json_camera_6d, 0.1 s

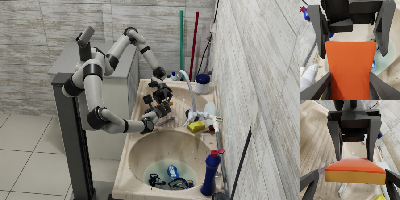R 59 39 1828, 28 -35 90, 81 -41 -41, 89. L 77 23 1865, 6 78 -62, -79 42 45, 49. Camera 1204, 0 -83 -56
{"right": {"position": [0.059, 0.039, 1.828], "rotation": [-0.511, -0.843, -0.168, 0.813, -0.410, -0.412], "gripper": 0.089}, "left": {"position": [0.077, 0.023, 1.865], "rotation": [-0.615, -0.461, -0.640, -0.786, 0.424, 0.450], "gripper": 0.049}}

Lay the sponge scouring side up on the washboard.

{"right": {"position": [0.058, 0.039, 1.823], "rotation": [-0.509, -0.845, -0.164, 0.811, -0.407, -0.419], "gripper": 0.090}, "left": {"position": [0.077, 0.018, 1.872], "rotation": [-0.614, -0.465, -0.638, -0.787, 0.422, 0.450], "gripper": 0.038}}
